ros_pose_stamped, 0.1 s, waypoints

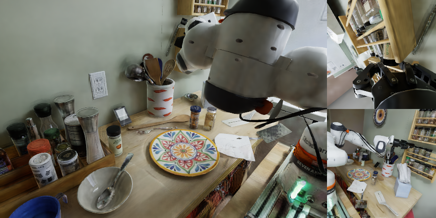R 644 -188 433, 64 -77 2, 72 60 35, 51. Camera 24 616 467, 64 -62 -46, -69 -73 3
pose: {position: {x: 0.6444, y: -0.1884, z: 0.4330}, orientation: {x: 0.407, y: 0.570, z: -0.185, w: 0.689}}
gripper: {position: 0.0511}

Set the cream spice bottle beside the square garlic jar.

pose: {position: {x: 0.6501, y: -0.1850, z: 0.4391}, orientation: {x: 0.401, y: 0.604, z: -0.202, w: 0.658}}
gripper: {position: 0.0113}
